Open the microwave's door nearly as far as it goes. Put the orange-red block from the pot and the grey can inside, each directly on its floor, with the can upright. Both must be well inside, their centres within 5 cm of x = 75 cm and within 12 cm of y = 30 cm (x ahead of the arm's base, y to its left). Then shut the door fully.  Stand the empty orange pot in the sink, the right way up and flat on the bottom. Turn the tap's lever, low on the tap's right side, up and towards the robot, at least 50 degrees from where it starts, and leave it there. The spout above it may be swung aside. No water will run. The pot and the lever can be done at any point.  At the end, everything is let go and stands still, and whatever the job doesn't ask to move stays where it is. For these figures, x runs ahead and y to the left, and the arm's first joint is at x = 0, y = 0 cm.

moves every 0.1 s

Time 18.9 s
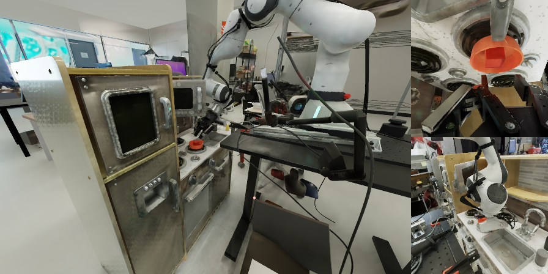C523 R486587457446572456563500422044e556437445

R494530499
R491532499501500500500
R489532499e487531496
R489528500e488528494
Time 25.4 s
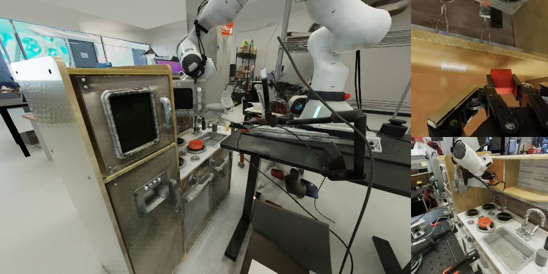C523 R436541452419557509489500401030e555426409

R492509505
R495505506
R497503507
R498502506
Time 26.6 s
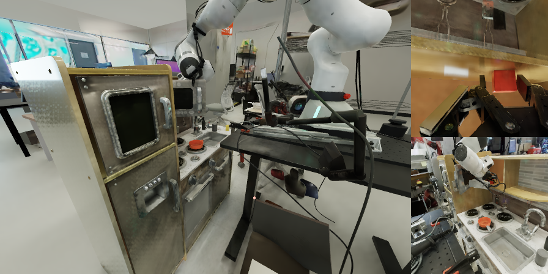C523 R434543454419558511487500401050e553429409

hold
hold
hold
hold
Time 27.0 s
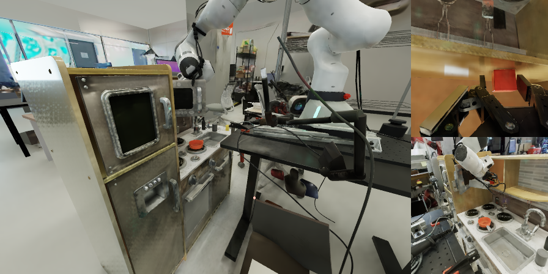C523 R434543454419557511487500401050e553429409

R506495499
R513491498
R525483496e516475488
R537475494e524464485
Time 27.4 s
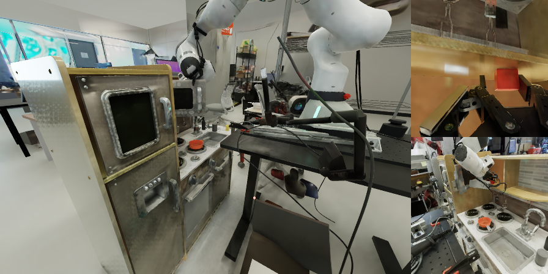C523 R436542455418557512487502401050e554427408

R555473497499497498500
R570473500497494497500
R582485512497492496500
R590494523496491496500
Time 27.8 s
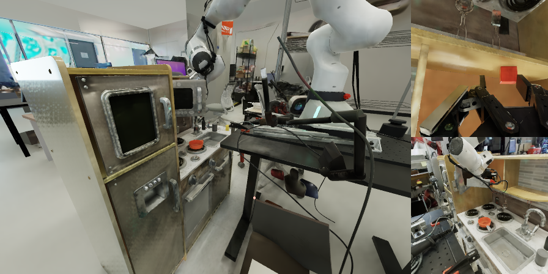C523 R450538460420559509491504400050e560418408

R586513533496494497493
R577528539496496499493e510487523
R568539541496498499489e497503521
R561547542497498499495
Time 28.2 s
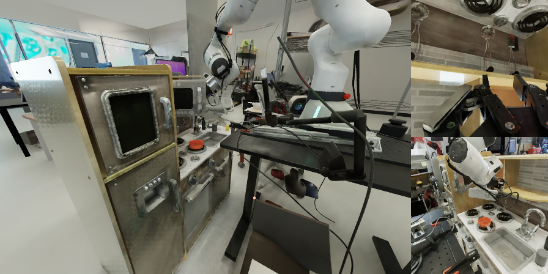C523 R471545476420559507493502400039e563415416

R556552543497499498490
R552555545498500498495
R549554550498502499492
R546551554498504500500
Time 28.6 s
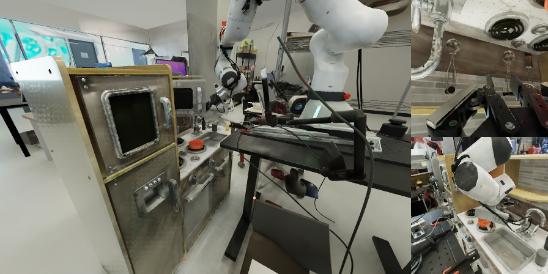C523 R487560493420559509490502401030e557424425

R539546562498508501500
R533541569499512503500e483547532
R521539572499516505500e486550533
R512540572498518506500
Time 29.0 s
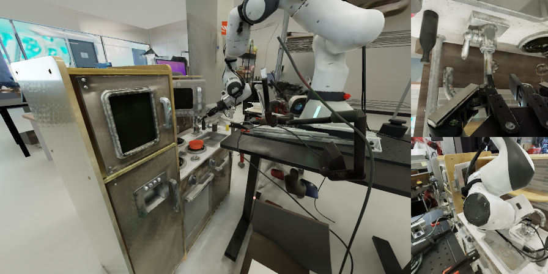C523 R498571515420556521476503403029e553436435

R491543555495516506500
R472545540492513507500
R462542523490510507500e499546528
R461538515490508505500e502539526
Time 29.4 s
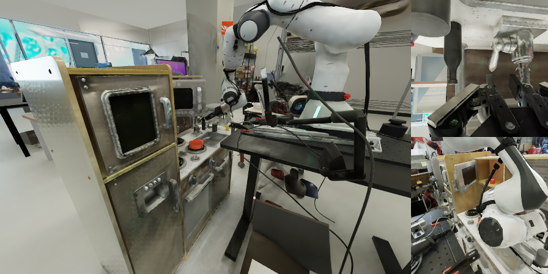C523 R492581527419551529465497406029e551450443

R470529510492507503500
R479519510493506502500
R488512507494504501500
R494508503495503500500e504504511
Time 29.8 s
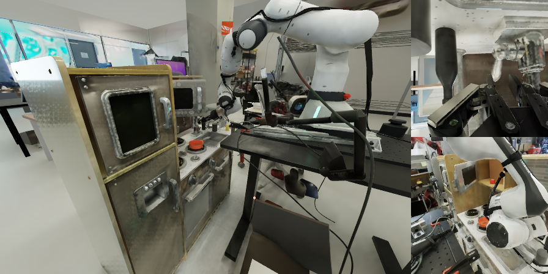C523 R486586530418549530462493408029e552456447

R498506500496503500500e504500509
R500504499496502499500
R500503499497502499500
R500502498497501498500
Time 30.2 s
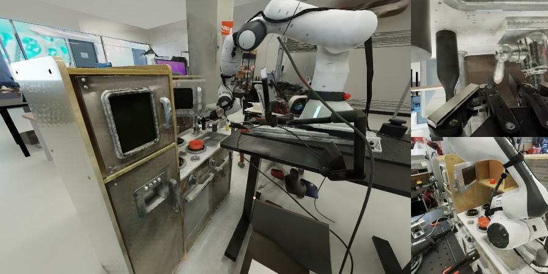C523 R486587531419549531460491409029e552457449

R499502497
R500500496
R500499497
R501498498
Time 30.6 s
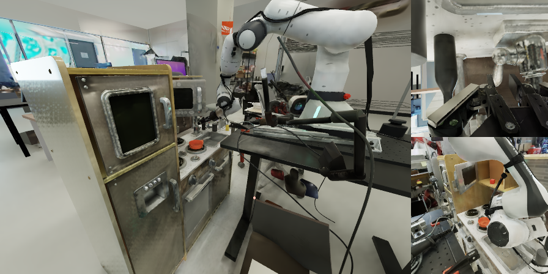C523 R486588530419551531460491409029e552457449

R501497499
R501497499
R501498499
R501499499
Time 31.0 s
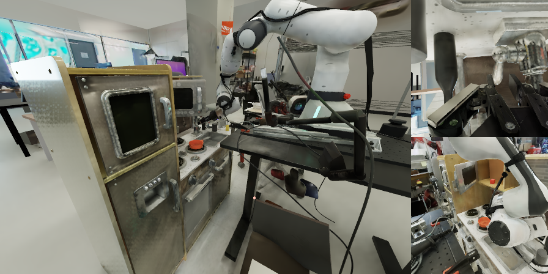C523 R485588530419551530460490409029e553456450

R501500498
R502500498
R502500498
R502500499
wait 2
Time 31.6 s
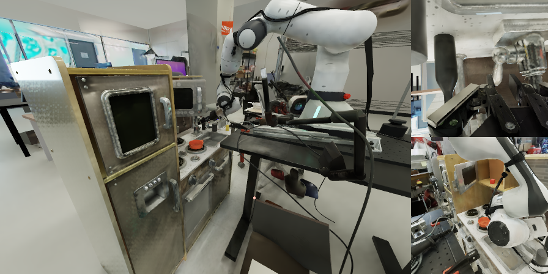C523 R486588530420551530459490409029e553456450

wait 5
R498501500
R496502500
R493504502
R490506503e505506512
R486508506e506510515
R484510509
R485509512
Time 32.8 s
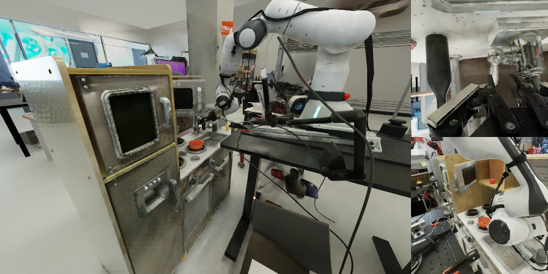C523 R483588529419551529460488409029e554456452

R487511513
R489513510502500500495e505517513
R491515508502500499495e506517513
R494515507502500499494
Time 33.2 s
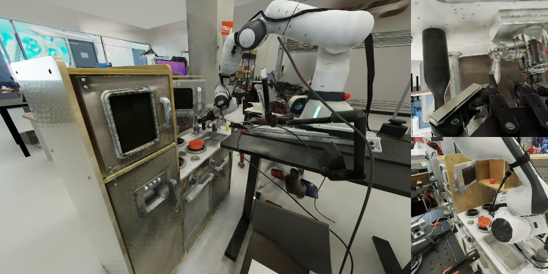C523 R481588531419550530459488410023e555457454

R495514507
R496513506
R496513504
R496512504
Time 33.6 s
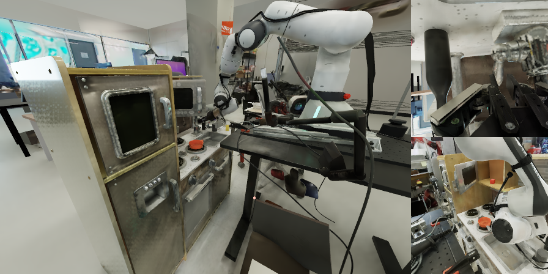C523 R481589532419550530459488410022e556457455

R496511503
R496508503
R497504502
R498500502
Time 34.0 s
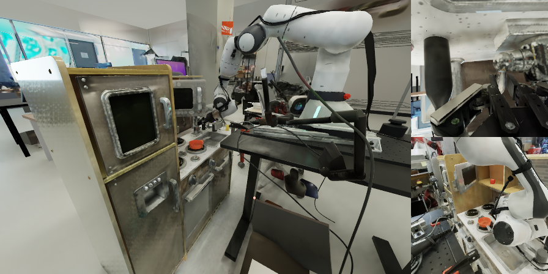C523 R480592532419551530459490409022e555461456

R499497502
R500496502501500500479
R500497501500500500479
R501497500500500501481
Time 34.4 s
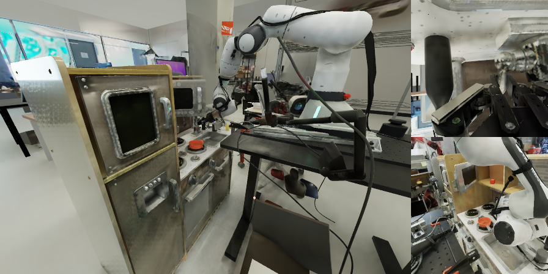C523 R479592532419551530459490409019e555461456

R500497500500500501482
R500497500500500501482
R500497500
R500497500
R500497500
R500497500
R502496499501499500490
R503494498
R506490496503498499490
R510486494505496497490
R515483491506495495490
R520481488506495493490
R525482486504496491490
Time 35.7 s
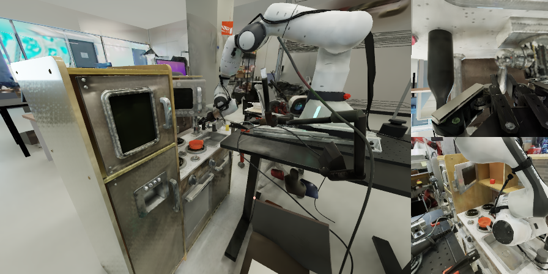C523 R481590532420552530462495408019e555458455

R528484484503496491490
R530487483501497491490
R532490482500498491490
R532494481499499491490e495476481
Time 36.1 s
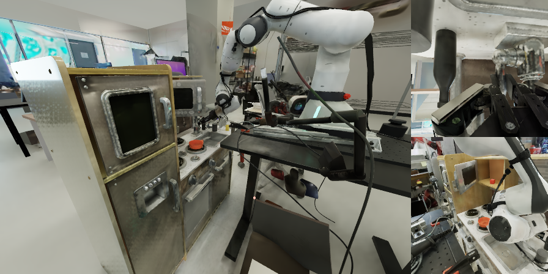C523 R486588529422555529465499406019e555453454

R532496481499500492490e494479480
R529497483499500494490
R525497485498501495490
R521496487498501497490
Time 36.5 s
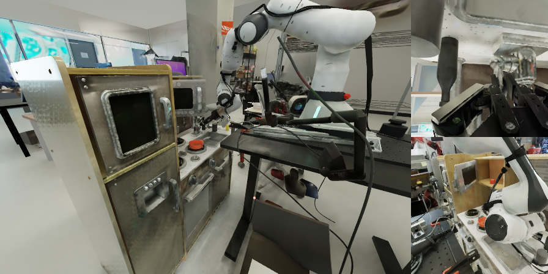C523 R490589527424558528466501406019e554452451

R518495489498501497490
R517495489498501497490
R517495489498501497490
R516495490498501497490
R516494490498501497490
R516494490498501498490
R516494490498501498490
R510496494498501498490
R504497498498501498490
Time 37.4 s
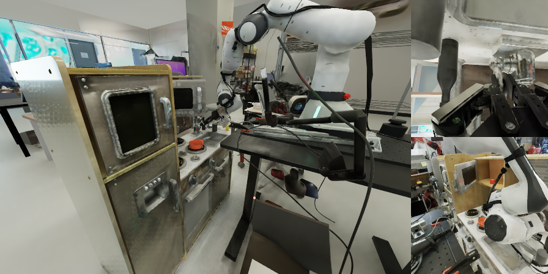C523 R491589527424558528466501406019e554451451

R504497498498501498516
R504497498498501498516
R504497498498501498516
R504497498498501498507
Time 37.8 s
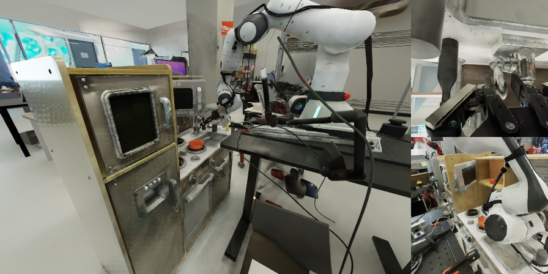C523 R491589527424559528466501406034e554451451

R504498498498501497500
R503499497
R502500498
hold
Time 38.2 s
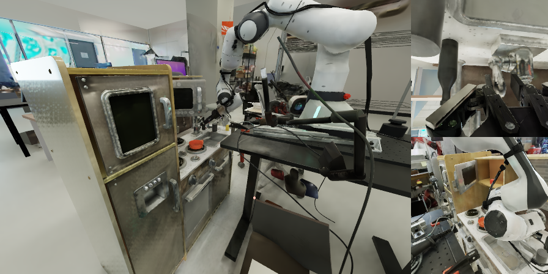C523 R492588526426561528465500406034e554450449

hold
hold
hold
R504496498
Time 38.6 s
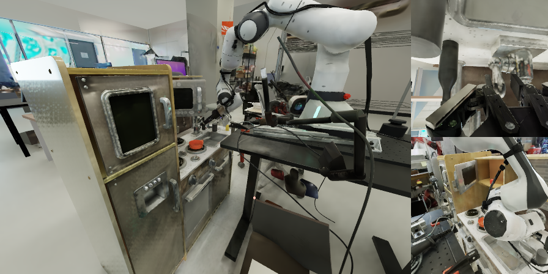C523 R492588526426561528465500406034e554450449

R508492495500499499500
R519484489499497498500
R527475484499495497500
R541468488499492498514e509462492
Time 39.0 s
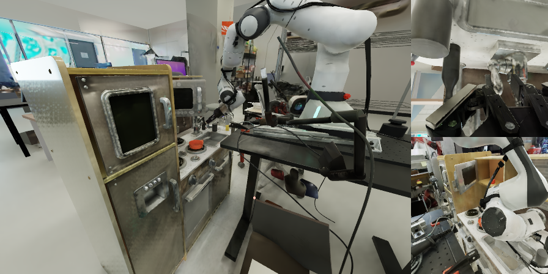C523 R498586524428564525468501405035e555446449

R551464492499490500514e513461497
R559471509499489502523
R562481524499489503513
R553490533499491504515
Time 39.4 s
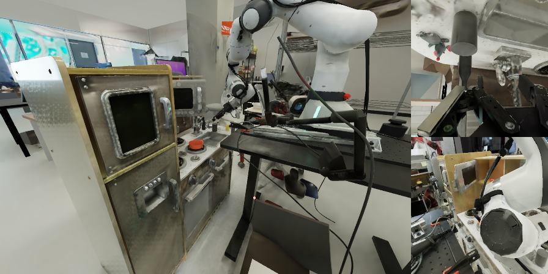C523 R516579528427566517479501402057e558438451

R543497536499492504508
R526501528500494504506
R513504520500495503500e502518515
R500507511501496503500e496518506
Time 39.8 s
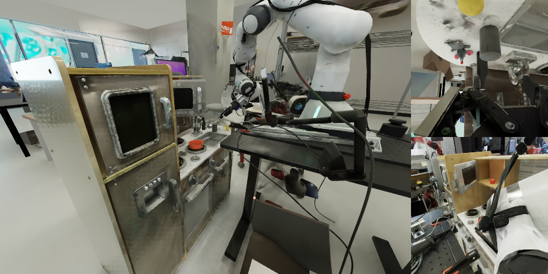C523 R528577536425564514482500402065e563438458

R493508505501496502500
R491508503501497501500
R491507503501497501500
R492505505
